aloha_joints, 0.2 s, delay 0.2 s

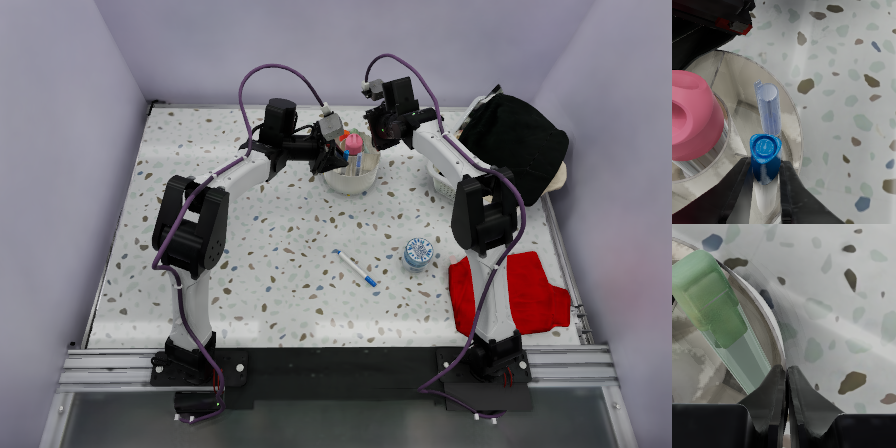R joints 20 133 116 -31 -5 -6, 549 -92 95, 60 31 -74, 46 -89 0, 3. L joints -21 119 86 2 53 27, 452 -6 148, 20 -93 -30, -98 -20 -3, 12. Camera -149 42 945, 47 -3 -88, -1 -100 3
[-0.369, 2.074, 1.510, 0.032, 0.917, 0.468, 0.14, 0.355, 2.315, 2.024, -0.538, -0.085, -0.102, 0.04]

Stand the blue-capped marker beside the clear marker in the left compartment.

[-0.384, 2.098, 1.426, 0.184, 0.895, 0.458, 0.00, 0.355, 2.315, 2.024, -0.538, -0.085, -0.102, 0.00]
